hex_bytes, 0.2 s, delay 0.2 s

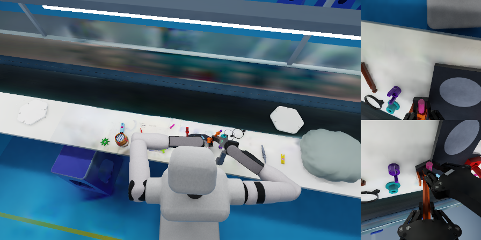R 204 1187 506, -20 77 61, -96 -29 5, 16. L 166 1261 471, 35 89 29, -94 35 5, 22. Camera 1297, -2 88 47, 100 2 0

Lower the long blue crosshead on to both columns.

800800800800800800FFF7B698F6538C384760F57B
